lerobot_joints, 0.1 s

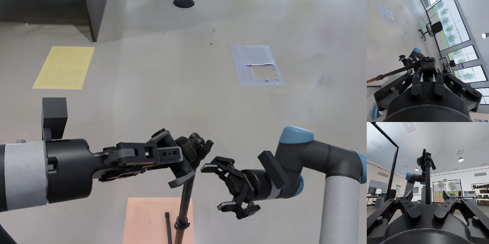R joints -197 -75 64 52 -47 -211, 369 -49 698, -33 81 49, 93 38 1, 85. L joints -215 -107 58 -110 -120 -55, 307 50 894, 38 -88 -30, -27 -41 87, 35. Camera 86 28 1242, 64 -1 -76, 4 -100 4
{"right_j1.pos": -196.5, "right_j2.pos": -74.6, "right_j3.pos": 64.1, "right_j4.pos": 52.1, "right_j5.pos": -47.3, "right_j6.pos": -211.3, "right_grip.pos": 100, "left_j1.pos": -215.3, "left_j2.pos": -107.0, "left_j3.pos": 57.6, "left_j4.pos": -110.3, "left_j5.pos": -119.9, "left_j6.pos": -55.1, "left_grip.pos": 41}

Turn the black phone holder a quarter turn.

{"right_j1.pos": -196.5, "right_j2.pos": -74.6, "right_j3.pos": 64.1, "right_j4.pos": 52.1, "right_j5.pos": -47.3, "right_j6.pos": -211.3, "right_grip.pos": 100, "left_j1.pos": -209.2, "left_j2.pos": -109.4, "left_j3.pos": 69.5, "left_j4.pos": -131.1, "left_j5.pos": -130.3, "left_j6.pos": -86.5, "left_grip.pos": 1}
